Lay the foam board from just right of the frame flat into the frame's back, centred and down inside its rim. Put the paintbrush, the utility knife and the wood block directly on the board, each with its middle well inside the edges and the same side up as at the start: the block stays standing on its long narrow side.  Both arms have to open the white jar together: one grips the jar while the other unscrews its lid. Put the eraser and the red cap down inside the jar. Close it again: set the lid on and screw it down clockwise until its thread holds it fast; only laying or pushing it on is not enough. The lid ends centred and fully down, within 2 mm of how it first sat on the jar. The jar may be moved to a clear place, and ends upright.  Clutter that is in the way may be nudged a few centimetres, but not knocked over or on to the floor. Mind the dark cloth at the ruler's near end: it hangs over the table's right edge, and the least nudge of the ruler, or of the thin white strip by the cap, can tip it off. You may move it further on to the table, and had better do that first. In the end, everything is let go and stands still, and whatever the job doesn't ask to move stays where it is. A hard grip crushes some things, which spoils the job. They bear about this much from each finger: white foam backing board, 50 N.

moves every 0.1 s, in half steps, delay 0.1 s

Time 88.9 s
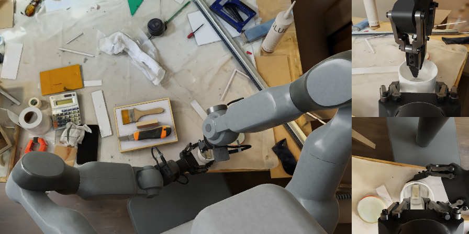C574 R528784298501600499402501479025e578632303 L530795300575548546553500415071e409696264

R507442537501500503507
R505466532503502503505
R498488516
R499498504
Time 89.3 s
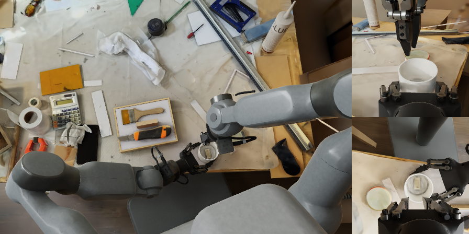C574 R529776303500600500402500479031e586627296 L530795300575548546553500415071e409696264

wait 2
R496500516502502501500e501502503
R487504555507510503500e503514514
R480514610512518507500e508530529
R484522659516526508500e512544541
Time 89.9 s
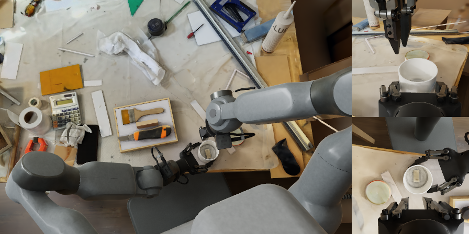C574 R527776310498600503402499483031e586629298 L530795300575548546553500415071e409696264

R506530698520534508500e517556550
R539538724526538506500e521566551
R578546733528540500500e523574550
R615550726527542496500e525578546
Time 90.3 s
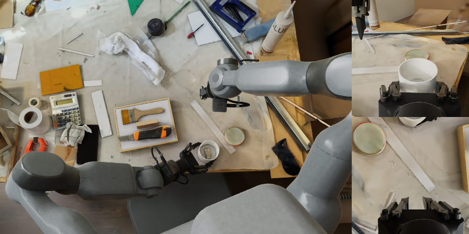C574 R530781352496598522400495505031e590640307 L530795300575548546553500415071e409696264

R647550706527540491500e527576541
R664544674524536488500e526570532
R659536636520532488500e523560524
R633526598515524489500e517546517
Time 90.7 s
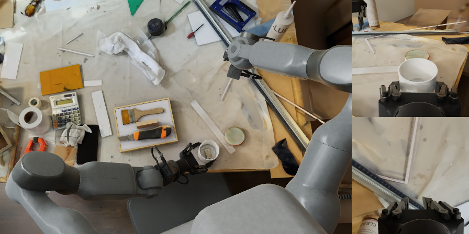C574 R558789392510591540405498530031e594653314 L530795300575548546553500415071e409696264

R586518555507514492500e511530511
R537510521503506497500e505514504
R511504504
hold
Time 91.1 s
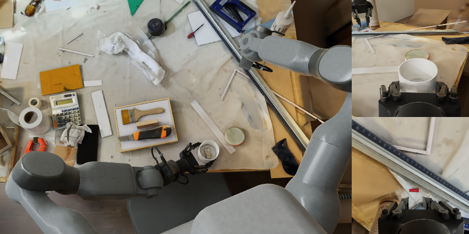C574 R573791403518588544408500538031e596659316 L530795300575548546553500415071e409696264

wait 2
R503510499500506500500
R506518500500514500500
R502524501498508499500
R497526503
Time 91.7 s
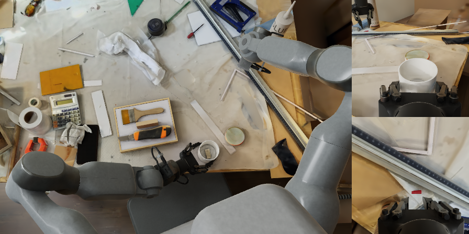C574 R574794403520588542410500543031e595660317 L530795300575548546553500415071e409696264

R497526501
R498518499
R497510501
R496506500500500500468
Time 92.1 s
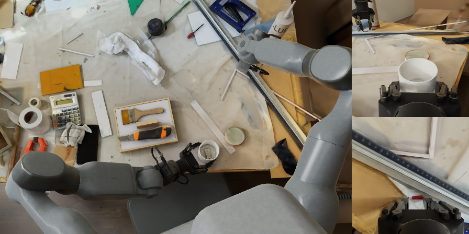C574 R574798403520588542410500543032e594663319 L530795300575548546553500415071e409696264

R496506499500500500468
R496504499500500500479
R497504497500500500479
R497504497499500502479
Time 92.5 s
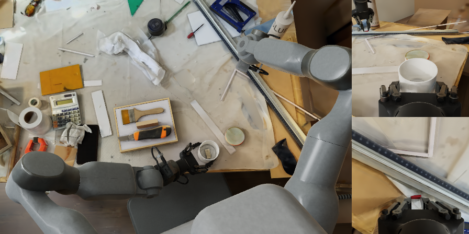C574 R574798403521588543410500544021e594663319 L530795300575548546553500415071e409696264

R497480497
R497454497
R499434504
R498428506
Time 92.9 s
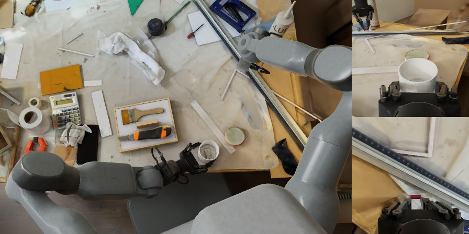C574 R574793402520589542410500543021e595660317 L530795300575548546553500415071e409696264

R499456504
R499480504
hold
hold
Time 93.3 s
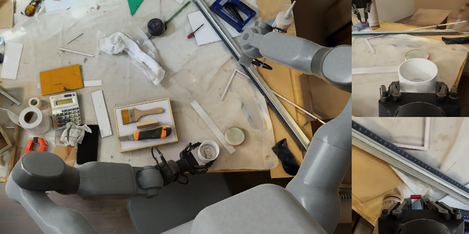C574 R573787403520588542410500543021e597656315 L530795300575548546553500415071e409696264

R501496503
R501496503
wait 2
R487500490498496499490e496496500
R445504459490486503490e494490498
R393506413483472506490e490480492
R353500371479460509490e487468489
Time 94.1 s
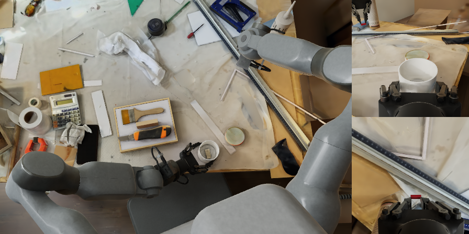C574 R567787396516591539407500538021e597654314 L530795300575548546553500415071e409696264

R336492328474450507490e485460483
R339484292472442506490e484456481
R359476268473436504490e484454476
R397472255472434500490e484454474
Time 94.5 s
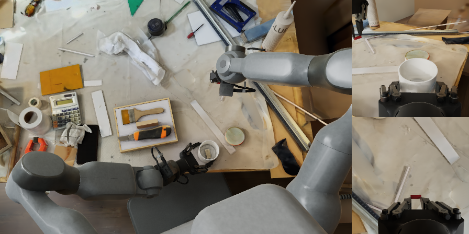C574 R536786359500597523400500502021e594647311 L530795300575548546553500415071e409696264

R435468262474434494490e485456473
R471470284480440492490e486460475
R496476318483450493490e490466477
R513482363488460493490e493472480
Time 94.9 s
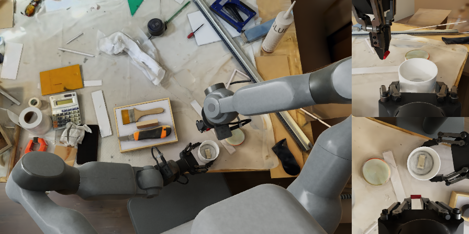C574 R525781313498600504408500460021e592639306 L530795300575548546553500415071e409696264

R512488421495476496490e494482487
R505494470498490499490e498492495
R500498496
hold
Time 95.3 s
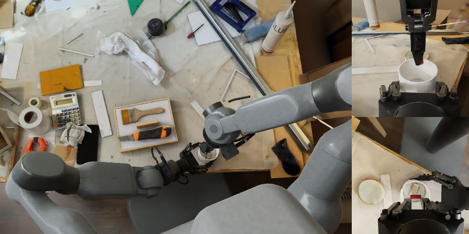C574 R527779298500600499415500447021e591636304 L530795300575548546553500415071e409696264

hold
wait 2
R499512502
R500524500
R501532496
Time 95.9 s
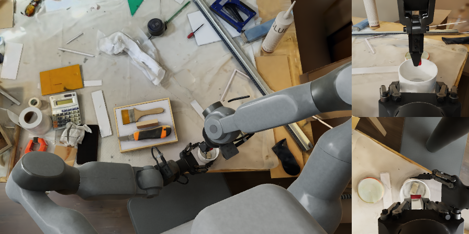C574 R527780299499600500415499447021e590637305 L530795300575548546553500415071e409696264

R501532496
R503520497
R503520497
R501526498
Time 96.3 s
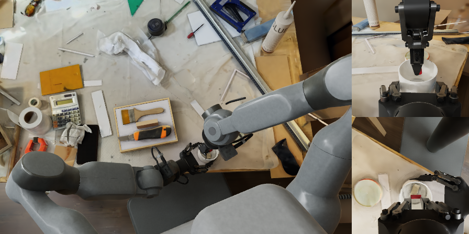C574 R527785298500600500415499447021e588640308 L530795300575548546553500415071e409696264

R501532496
R503534497
R503522497
R503512497
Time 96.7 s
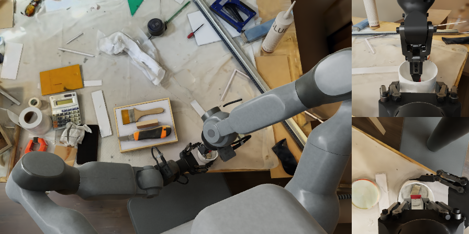C574 R527790298500600500415499447021e585643311 L530795300575548546553500415071e409696264

R500510500
R500508500500500500514
R501504498500500500510
R501502498500500500508
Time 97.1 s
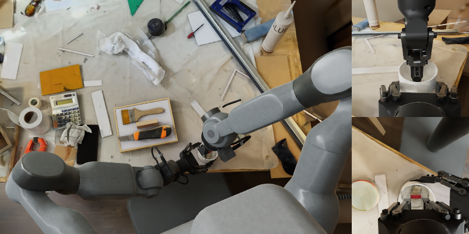C574 R527791298500600499415499447026e584644312 L530795300575548546553500415071e409696264

hold
hold
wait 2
R501456498
R501408498
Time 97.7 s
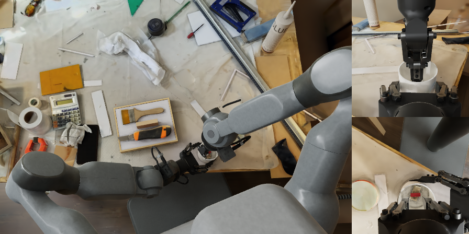C574 R527790298500600499415500447030e586643310 L530795300575548546553500415071e409696264

R509392521
R524400533505500504500
R534404535
R536404534
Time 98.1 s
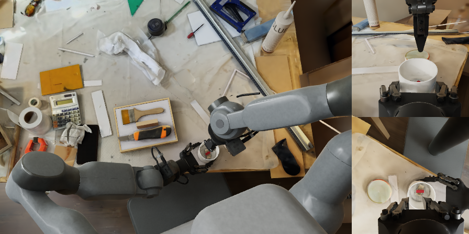C574 R532772300501600498416500446030e599633297 L530795300575548546553500415071e409696264

R535404535503504503540
R533404537505504504540
R515440527505502504540
R500476515503502503528
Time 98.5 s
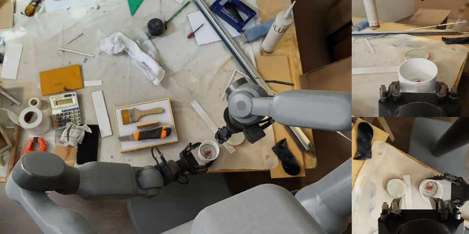C574 R540755305501600499416500446067e613630282 L530795300575548546553500415071e409696264

R499496502500502500516
R499498502500500500507
Re506506500
hold
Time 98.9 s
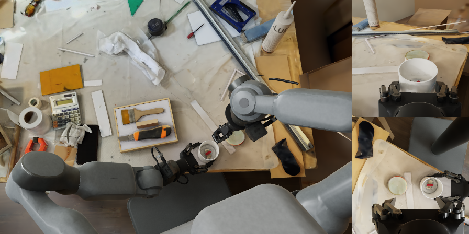C574 R540753306501600500415500447088e615630281 L530795300575548546553500415071e409696264

hold
hold
hold
R497506497497504501500e499502502
R494524489492516503500e489498511
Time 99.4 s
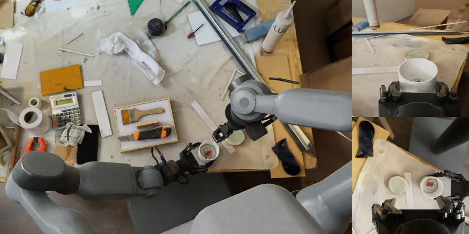C574 R540753306500600499415500447088e615630281 L530795300575548546553500415071e409696264

R490546483487532506500e475494520
R494568483483546504500e459492529
R502582490485554500500e448492540
R516592502488560497500e439496545
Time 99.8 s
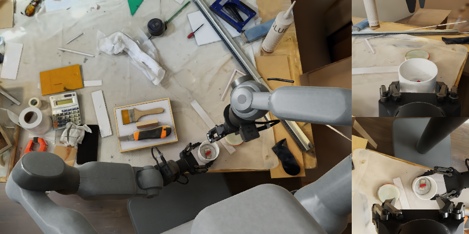C574 R537763303493599492404491472088e609630286 L530795300575548546553500415071e409696264

R535598516494560493500e437500546
R555598528501558487500e434504547
R569590533506552485500e437508544
R574574531508542484500e447510537
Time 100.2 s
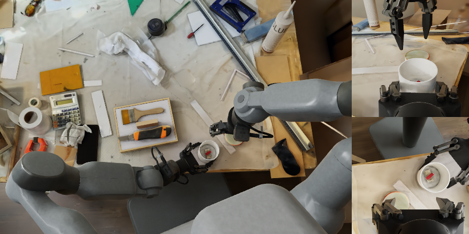C574 R542782309492600494401493516088e598630294 L530795300575548546553500415071e409696264

R568554525508530486500e459510529
R546532514506516490500e474506518
R524514505502506494500e488502508
R507504498
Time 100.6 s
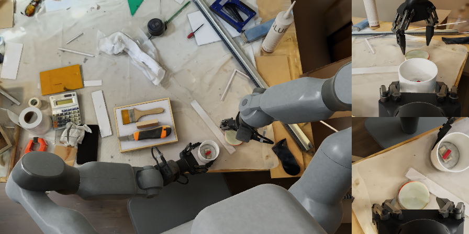C574 R553791314499600500406499534088e591631299 L530795300575548546553500415071e409696264

hold
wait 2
R502508501
R502516501497500503500
R502524501e523528518
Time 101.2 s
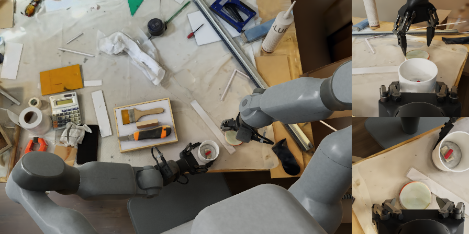C574 R553792313499600499406499534088e590632300 L530795300575548546553500415071e409696264

R502528501e525534523
R497526497
R499518497
R498512499
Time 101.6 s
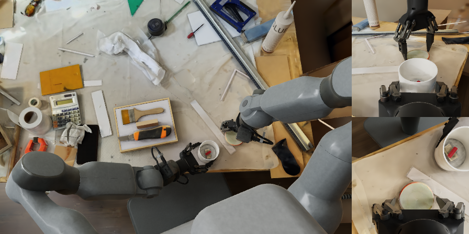C574 R554797313498600498406499534088e593637304 L530795300575548546553500415071e409696264

R497506501502500501460e517514505
R499502502502500501460e519510501
R497500497499500502460
R497500497500500500460
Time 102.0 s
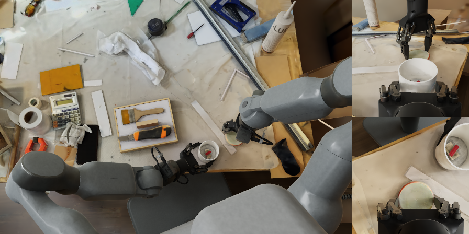C574 R554798314498600499406499534075e595639305 L530795300575548546553500415071e409696264

R497500497500500500460
R499500497500500500460
R495462496
R490424492
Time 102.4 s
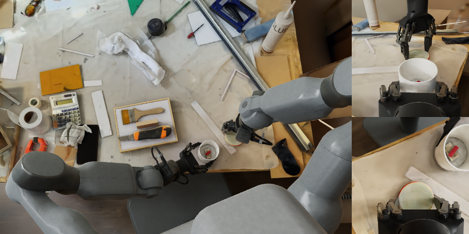C574 R554797313499600498406499534075e595638303 L530795300575548546553500415071e409696264

R482404502504498500490
R483402504505498498490
R488438508e525474454
R494476510e522498483
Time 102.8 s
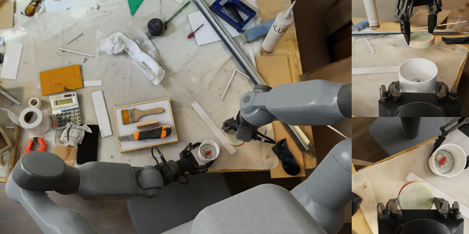C574 R552781311500600498406501534075e598628292 L530795300575548546553500415071e409696264

R495496502
hold
R499498504
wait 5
R490500494
R481500488
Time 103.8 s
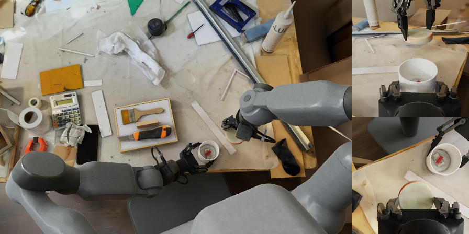C574 R550779312500600500406500534075e600628291 L530795300575548546553500415071e409696264

R477502482
R479504483
R479504483
R478502480
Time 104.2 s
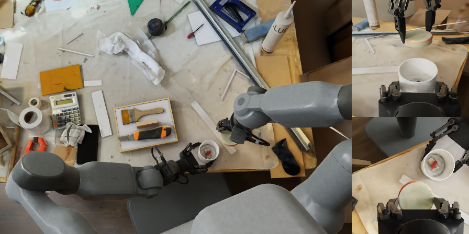C574 R546779310500600500406499534075e597628292 L530795300575548546553500415071e409696264

R476502480
R479502483
R479504483
R477504482
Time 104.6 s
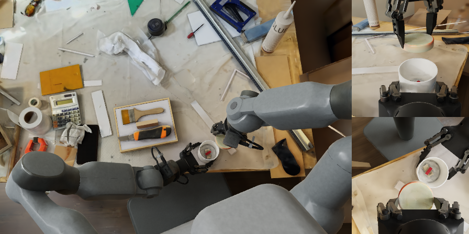C574 R541779307499600500406499534075e594628294 L530795300575548546553500415071e409696264

R476502480
R479502483
R479504483
R478504480
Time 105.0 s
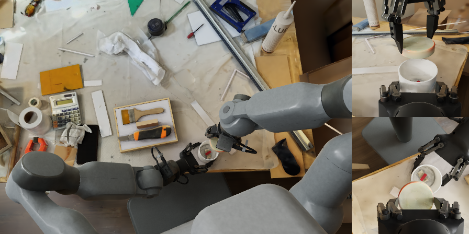C574 R536779304499600500406499534075e590628296 L530795300575548546553500415071e409696264

R478502480
R479502483
R487504489
R489504489
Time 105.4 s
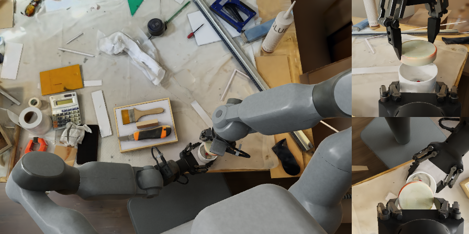C574 R532779302500600500406499534075e586628297 L530795300575548546553500415071e409696264

R487504489
R485506488
R487506489
R489504489
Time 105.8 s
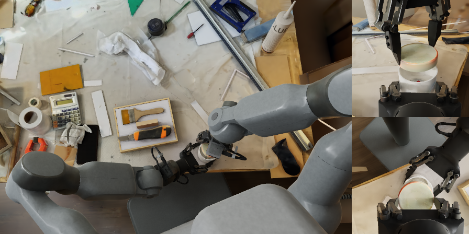C574 R529779300500600500406500534075e584628298 L530795300575548546553500415071e409696264

R492504493
R495508496
R499512497
R499512497
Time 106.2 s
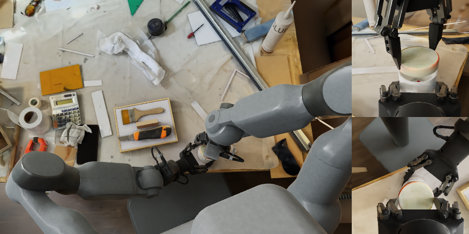C574 R528780299500600500406500534075e582629299 L530795300575548546553500415071e409696264

R499512497
R499512497
R501512498
R500512500
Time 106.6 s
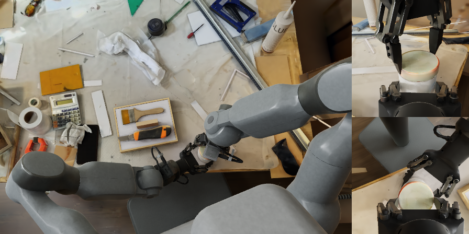C574 R528782298500600500406500534075e580630301 L530795300575548546553500415071e409696264

R502512501
R502512501
R502512501
R502510501
